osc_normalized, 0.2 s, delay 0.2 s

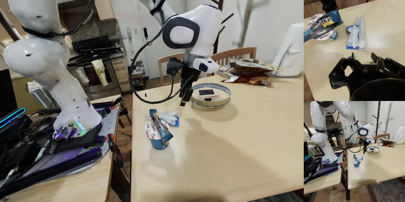R 480 -57 101, -26 10 -96, 30 96 2, 68. Camera 313 -495 417, 5 84 -54, 97 -17 -17

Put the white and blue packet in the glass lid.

[-0.073, -0.030, -0.004, 0.000, 0.031, 0.016, -0.54]
